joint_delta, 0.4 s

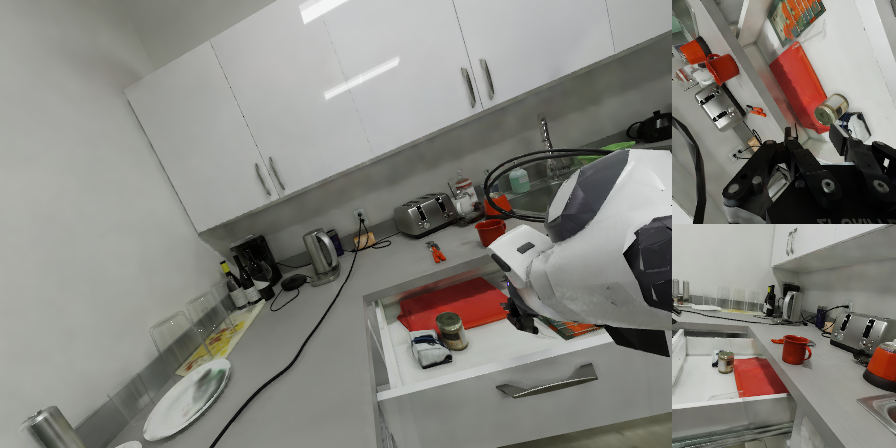R joints 65 17 -28 -129 -63 124 75, 521 175 83, 51 -65 -57, 5 68 -73, 42. Camera 390 633 413, 77 -62 -14, -62 -68 -38

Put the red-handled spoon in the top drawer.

R340496438526587735510501
